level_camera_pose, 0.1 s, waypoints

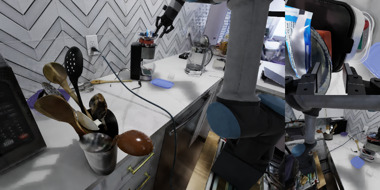R 116 130 976, -45 89 -1, 89 44 11, 28. Camera 463, 3 53 85, 100 -6 0
R529533494455589499589544511028

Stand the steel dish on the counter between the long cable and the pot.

R527534494456590499589544512000
